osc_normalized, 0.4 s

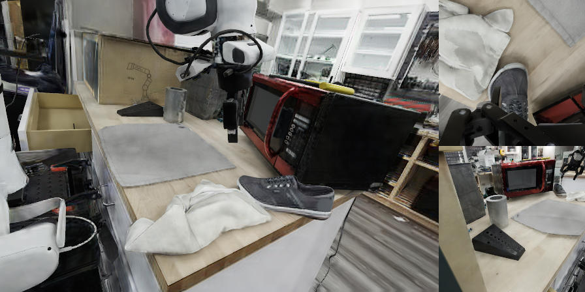R 488 -312 154, 27 -3 -96, 74 65 19, 88. Camera 134 -662 310, 61 70 -37, 78 -60 18

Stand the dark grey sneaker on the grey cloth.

[0.205, -0.388, -0.070, 0.003, 0.004, -0.028, -0.99]
